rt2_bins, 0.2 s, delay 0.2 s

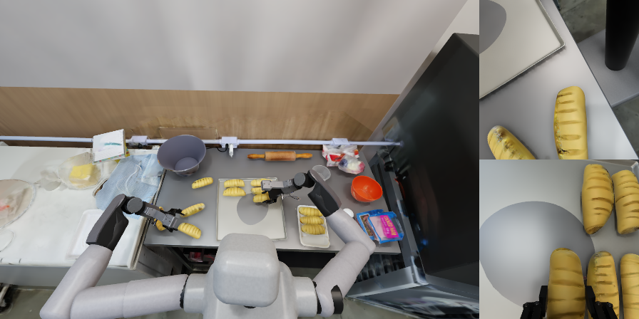R 449 -89 63, 8 58 -81, 98 8 16, 42. L 300 336 71, 9 -49 -87, -89 34 -29, 67. Camera -60 29 1018, 62 2 -78, 3 -100 0

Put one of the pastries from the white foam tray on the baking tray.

0 131 128 126 128 129 127 55 124 119 115 129 129 128 12
